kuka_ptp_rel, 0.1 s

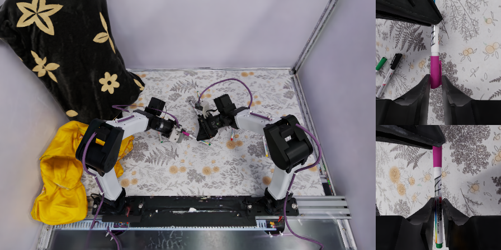R joints 28 105 62 -15 -42 -8, 288 -23 75, 3 78 -63, 76 -42 -49, 9. L joints -24 103 57 -18 52 93, 310 51 73, -6 -81 -58, -78 40 -49, 13. Camera -170 11 972, 50 2 -87, 0 -100 -2

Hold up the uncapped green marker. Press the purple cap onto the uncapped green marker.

R: PTP_REL {A1 -0.02, A2 -0.06, A3 -0.17, A4 0.24, A5 0.08, A6 0.08}
R: GRIP(0.0)
L: PTP_REL {A1 0.08, A2 0.14, A3 0.09, A4 -0.03, A5 0.13, A6 -0.06}
L: GRIP(0.0)
